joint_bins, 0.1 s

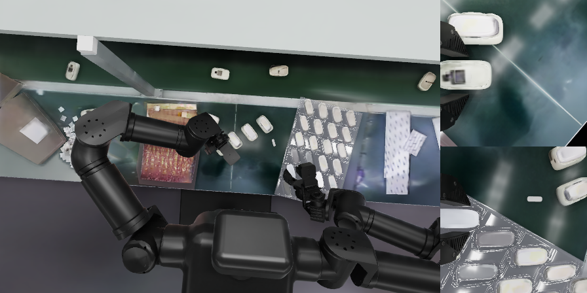R joints -34 -101 87 -161 -93 17 -51, 173 -249 38, 31 9 -95, 29 -96 1, 39. L joints 78 144 55 -131 20 38 -48, 261 73 16, -10 -9 -99, -67 74 0, 55. Camera 265 67 1007, -1 0 -100, 7 -100 0

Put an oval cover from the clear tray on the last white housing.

129 129 129 129 129 128 128 95 125 126 129 126 130 129 126 135
